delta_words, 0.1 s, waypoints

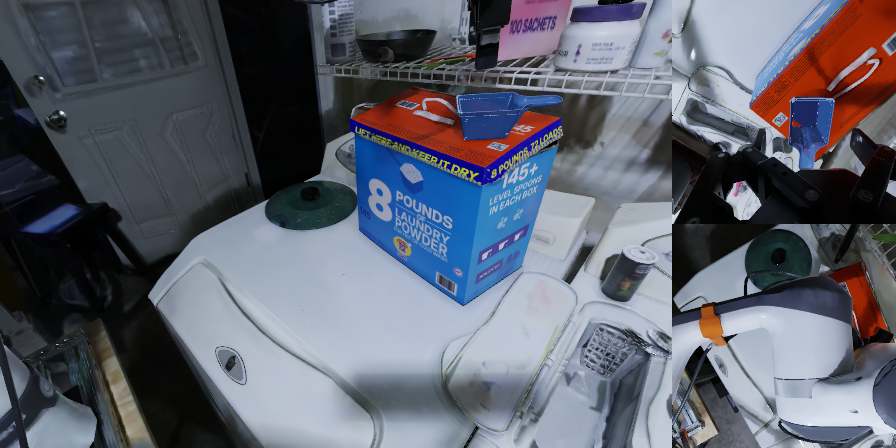R 168 69 437, 12 99 11, 22 -14 97, 89. Camera 436, -4 56 83, 100 8 0

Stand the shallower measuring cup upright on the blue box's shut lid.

R left 28 up 29 near 18 tipleft 1 open 1
